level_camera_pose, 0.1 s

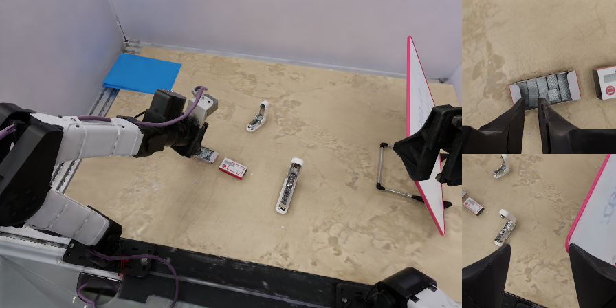R 281 352 250, -14 43 89, 99 0 16, 62. L -92 666 460, 44 72 54, 77 0 -64, 14. Camera 711, 0 84 54, 100 0 0
R570588313486543589599500516062 L477666365544572554577500436014

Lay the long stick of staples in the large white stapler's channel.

L477667365544572554578500437008
